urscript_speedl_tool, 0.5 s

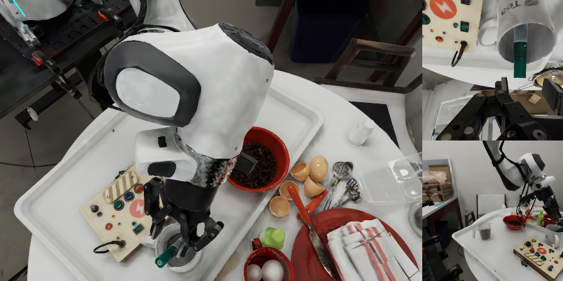R -74 496 68, -32 82 -47, 83 0 -56, 43. Camera 659, -1 89 46, 100 1 0

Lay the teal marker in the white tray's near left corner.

speedl(in_tool([0.000, 0.000, 0.004, 0.00, 0.00, 0.00]), a=5)
rq_move(121)
